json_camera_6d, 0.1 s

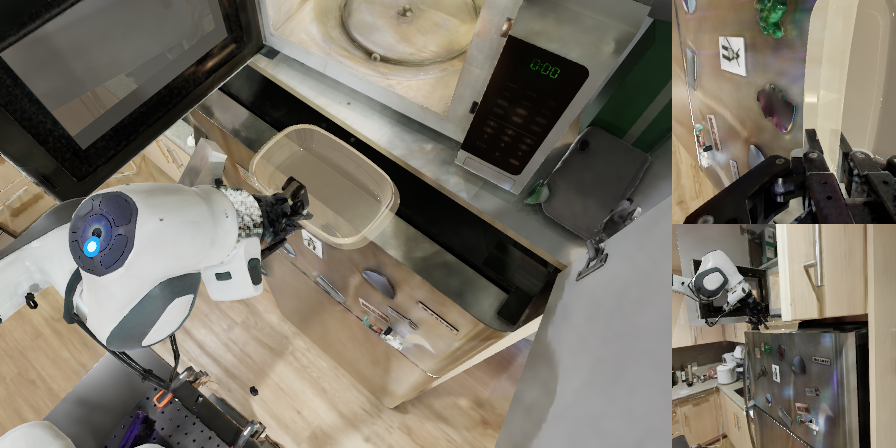R -54 -8 665, 40 -4 92, 53 -80 -27, 14. Camera 547, 0 -46 -89
{"arm": {"position": [-0.054, -0.008, 0.665], "rotation": [-0.748, -0.594, 0.296, 0.532, -0.803, -0.268], "gripper": 0.014}}

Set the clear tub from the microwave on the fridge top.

{"arm": {"position": [-0.044, -0.018, 0.663], "rotation": [-0.734, -0.605, 0.310, 0.540, -0.796, -0.273], "gripper": 0.000}}
